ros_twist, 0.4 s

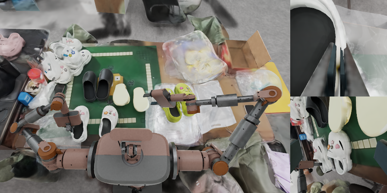R 381 -77 945, 28 72 -63, -23 -59 -77, 77. L 212 421 796, -38 -1 -92, -16 98 6, 3. Camera -141 -40 1900, 49 -1 -87, 1 -100 2

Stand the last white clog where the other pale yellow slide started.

right_twist: {linear: {x: 0.000, y: 0.000, z: 0.000}, angular: {x: 0.00, y: 0.00, z: 0.00}}
right_gripper: {position: 0.078}
left_twist: {linear: {x: 0.010, y: -0.127, z: -0.077}, angular: {x: 0.00, y: 0.00, z: 0.02}}
left_gripper: {position: 0.000}
